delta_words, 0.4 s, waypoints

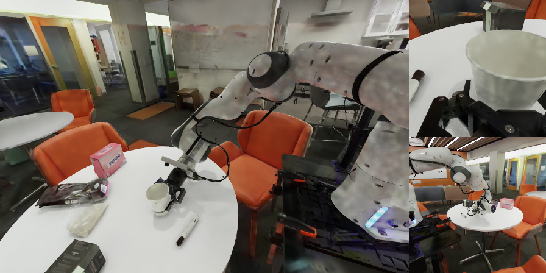R -210 550 439, -49 34 -80, -85 0 52, 88. Camera 587, -2 48 88, 100 4 0

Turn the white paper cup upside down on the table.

R left 1 down 5 away 1 tipaway 0 open 1
